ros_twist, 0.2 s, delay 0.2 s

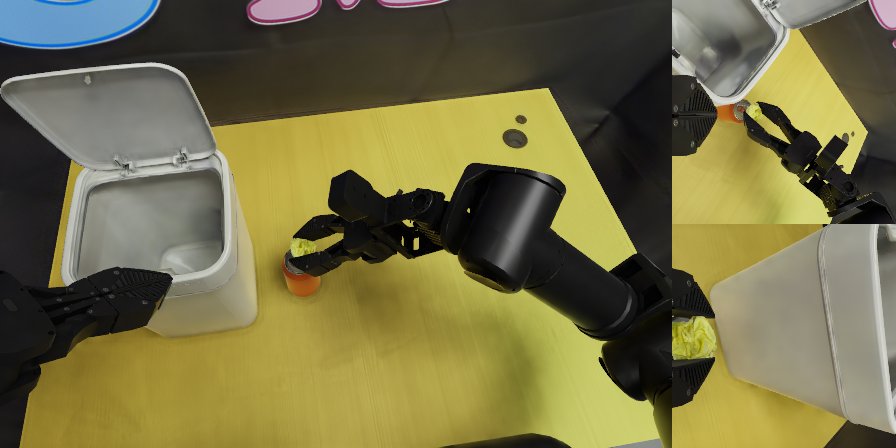R 431 48 160, 19 72 -67, 97 -26 0, 38. L 305 193 386, 44 -51 -74, -76 -65 0, 0. Camera 141 32 788, 46 -7 -88, -14 -99 0

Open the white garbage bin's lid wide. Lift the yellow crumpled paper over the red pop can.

right_twist: {linear: {x: 0.000, y: 0.011, z: -0.026}, angular: {x: 0.00, y: 0.00, z: 0.00}}
right_gripper: {position: 0.010}
left_twist: {linear: {x: 0.000, y: 0.000, z: 0.000}, angular: {x: 0.00, y: 0.00, z: 0.00}}
left_gripper: {position: 0.000}
